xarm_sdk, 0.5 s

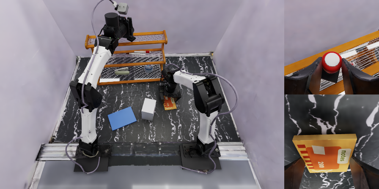R 316 -155 18, 2 4 -100, 14 -99 -3, 80. L 599 87 368, 91 -37 -16, -37 -93 7, 35. Camera -128 12 853, 51 1 -86, 0 -100 -2
right.set_servo_cartesian([316.1, -155.2, 17.7, -178.2, -1.3, 8.1])
right.set_gripper_position(738)
left.set_servo_cartesian([598.6, 86.8, 368.0, 156.4, -79.7, 1.8])
left.set_gripper_position(320)

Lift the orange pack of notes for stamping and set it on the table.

right.set_servo_cartesian([307.2, -158.6, 15.9, -179.8, 0.7, 9.3])
right.set_gripper_position(363)
left.set_servo_cartesian([599.2, 91.3, 367.4, 159.3, -79.9, -0.3])
left.set_gripper_position(0)
